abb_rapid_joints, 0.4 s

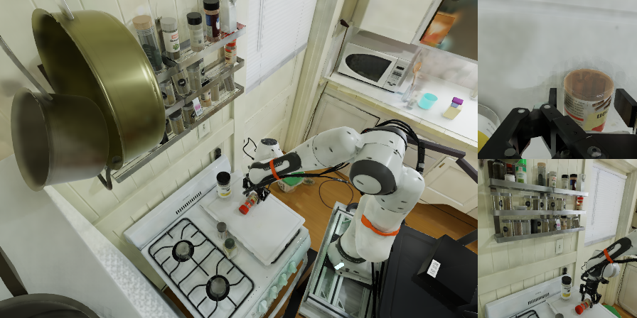R joints 10 5 -16 -141 28 142 -111, 478 -13 89, 3 26 -96, -99 15 1, 61. Camera 228 571 1165, 31 -55 -77, -87 -49 0
MoveAbsJ [9.7,5.0,-16.0,-141.0,28.1,142.3,-111.3], vmax, fine, tool0;
g_MoveTo 61.4;

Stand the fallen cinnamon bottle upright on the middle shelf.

MoveAbsJ [9.9,4.8,-16.0,-140.9,26.9,142.4,-110.2], vmax, fine, tool0;
g_MoveTo 73.1;
